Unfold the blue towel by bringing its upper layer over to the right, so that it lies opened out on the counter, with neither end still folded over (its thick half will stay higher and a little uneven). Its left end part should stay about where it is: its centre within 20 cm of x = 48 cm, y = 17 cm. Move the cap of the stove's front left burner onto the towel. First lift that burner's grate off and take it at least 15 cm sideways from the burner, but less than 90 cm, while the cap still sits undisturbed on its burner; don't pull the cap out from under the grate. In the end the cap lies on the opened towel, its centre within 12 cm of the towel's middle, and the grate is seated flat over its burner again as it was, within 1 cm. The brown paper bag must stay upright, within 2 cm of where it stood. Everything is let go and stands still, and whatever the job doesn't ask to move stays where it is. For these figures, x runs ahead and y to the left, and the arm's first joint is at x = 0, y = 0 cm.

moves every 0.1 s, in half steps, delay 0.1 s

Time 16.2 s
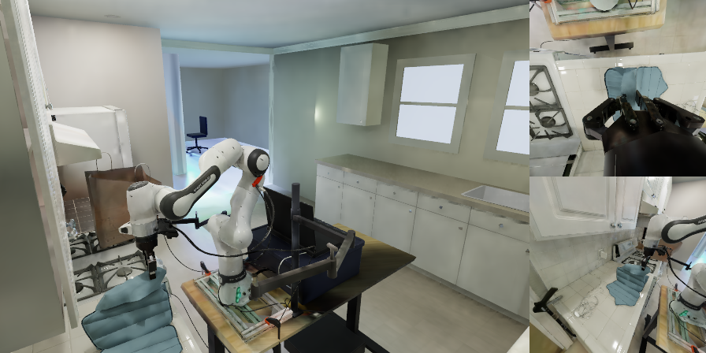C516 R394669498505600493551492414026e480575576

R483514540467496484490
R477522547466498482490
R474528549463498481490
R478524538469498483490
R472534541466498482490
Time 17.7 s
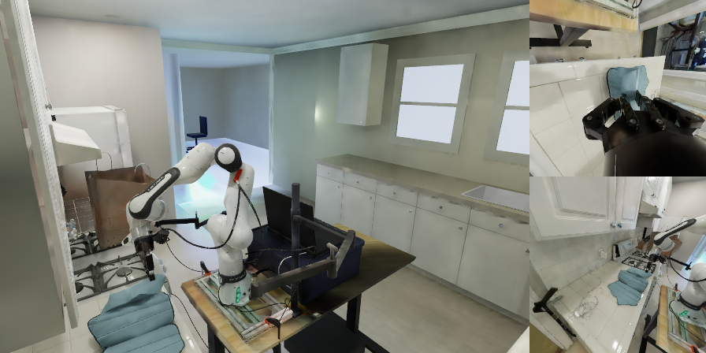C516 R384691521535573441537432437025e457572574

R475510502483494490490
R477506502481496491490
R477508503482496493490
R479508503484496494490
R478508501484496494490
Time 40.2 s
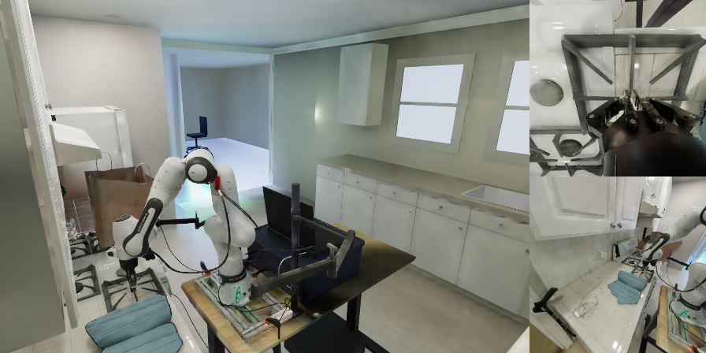C516 R350721547500600500554500416013e434575548

R502498504
hold
hold
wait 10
R501478497498498501496
R501460497
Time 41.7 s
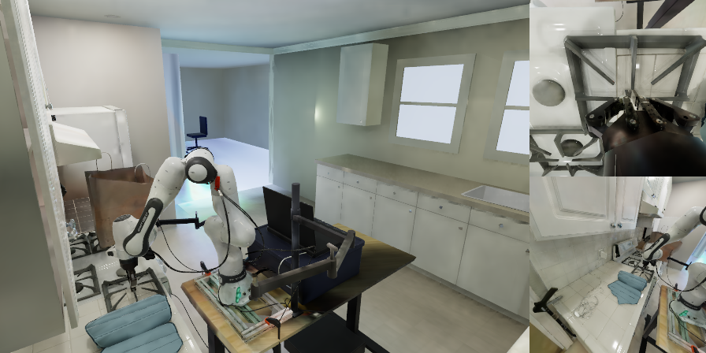C516 R350720548500600501555501416013e436574550

R494426505498504501500
R488400512494510501500
R469414534493526503516
R455440555493540503516
R465470549496532502514
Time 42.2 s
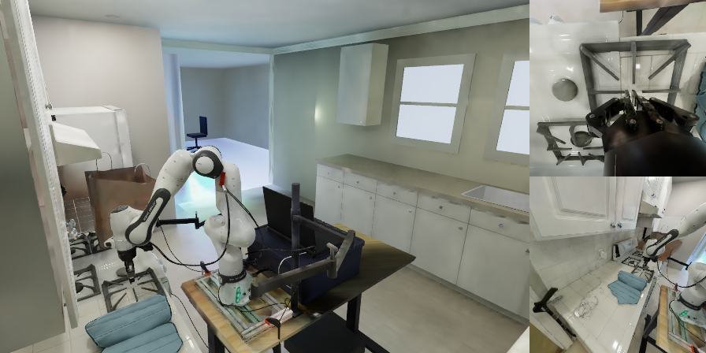C516 R348710551500600501549501413016e440573558

R459492555500534500517
R452502554499540498513
R453506547501534497511
R444510560504538498514
R439512569505540498513
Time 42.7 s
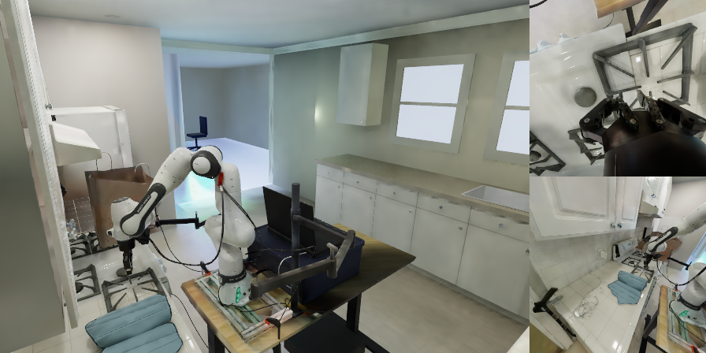C516 R342706561499600498528498404038e439573558

R447512558504534498513
R442512565505538498521
R439512569504540498513
R445512557504534498512
R441514564504538498516
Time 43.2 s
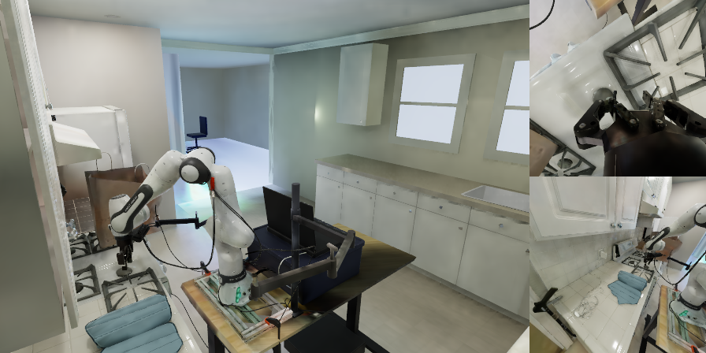C516 R334706574499600499503499400065e430576550

R437516565504542498513
R444516551502534499511
R446528550503538497512
R451538542501538497511
R455542536501534497509
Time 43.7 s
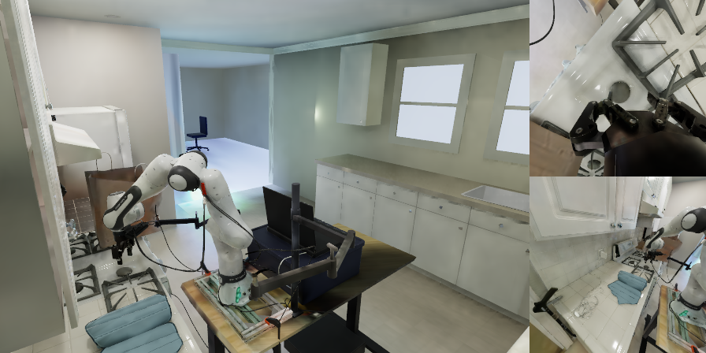C516 R327707584499600499482499402084e422580546

R463550525501530497500
R472554515502524499500
R476552506500520500500
R479548503500516500500
R477542503501514502500
